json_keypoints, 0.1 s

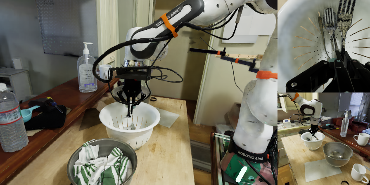R 479 79 169, -7 26 -96, 96 28 1, 10. Camera 221 636 511, 34 -86 -38, -92 -39 5
{"arm": {"points": [486.5, 47.5, 284.2, 464.3, 74.3, 168.4, 492.9, 82.8, 168.8]}}

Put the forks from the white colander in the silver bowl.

{"arm": {"points": [486.9, 45.9, 286.2, 469.0, 73.4, 170.4, 488.5, 79.1, 170.5]}}
